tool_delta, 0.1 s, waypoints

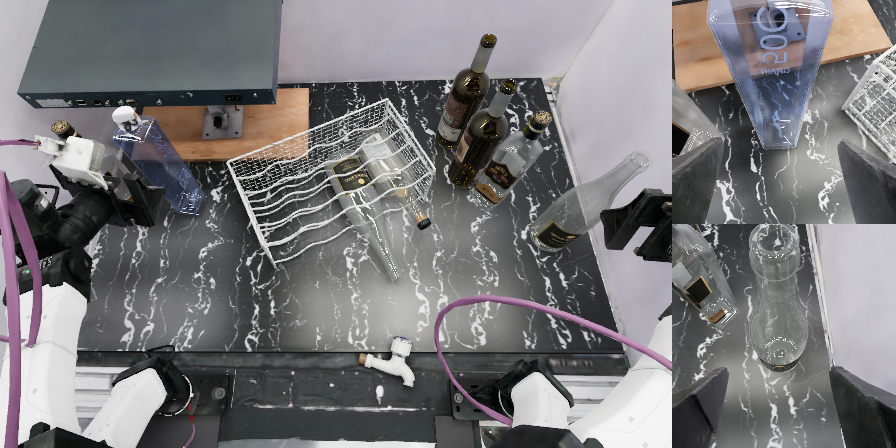R 447 527 256, 9 41 91, 100 0 -9, 77. L -363 577 346, 22 31 92, 97 -1 -23, 86. Camera 789, -2 91 42, 100 2 0

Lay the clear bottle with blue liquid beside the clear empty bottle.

R500500501500500500498 L505499499501501501501
